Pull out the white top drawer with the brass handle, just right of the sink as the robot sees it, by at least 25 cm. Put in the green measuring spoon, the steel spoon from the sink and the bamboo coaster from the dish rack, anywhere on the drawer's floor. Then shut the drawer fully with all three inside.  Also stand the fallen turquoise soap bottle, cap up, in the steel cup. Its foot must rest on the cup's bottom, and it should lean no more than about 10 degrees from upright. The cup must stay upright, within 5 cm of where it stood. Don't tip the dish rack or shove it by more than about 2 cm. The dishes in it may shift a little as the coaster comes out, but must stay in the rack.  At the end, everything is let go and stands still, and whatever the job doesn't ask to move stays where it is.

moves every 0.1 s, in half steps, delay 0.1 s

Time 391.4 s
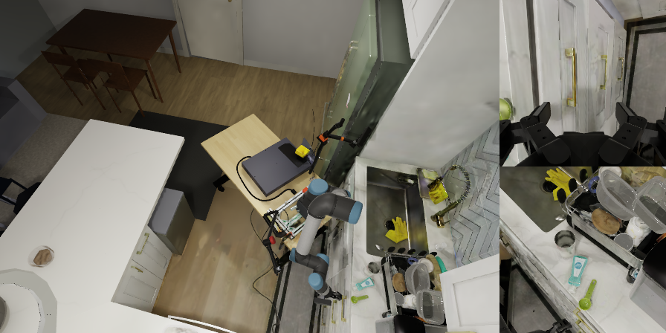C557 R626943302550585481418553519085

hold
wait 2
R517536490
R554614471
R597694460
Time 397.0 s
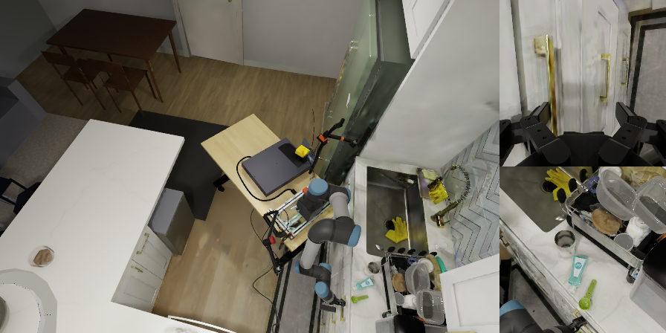C557 R640976297549585482417552519085

R446496512502500507500
R445496514502500507500
R454496511502500507500
R454496511502500507500
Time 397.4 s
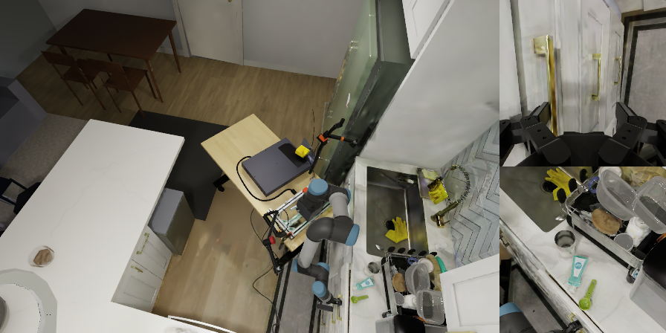C557 R634976298546587483415549519085

R454498511501502506500
R452496511501502506500
R449496512501502506500
R446496512501500506500
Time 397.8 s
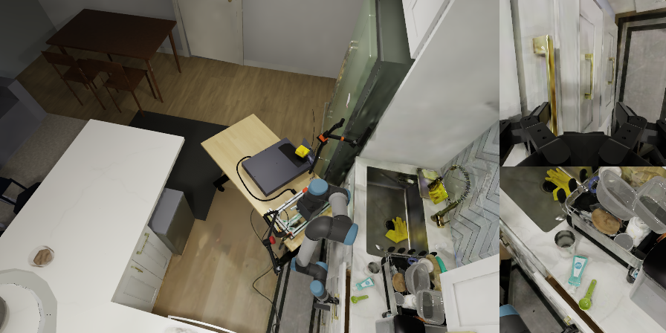C557 R629976299544588483414547520085

R446496512502500507500
R444496511502500507500
R444496511502500507500
R453496510
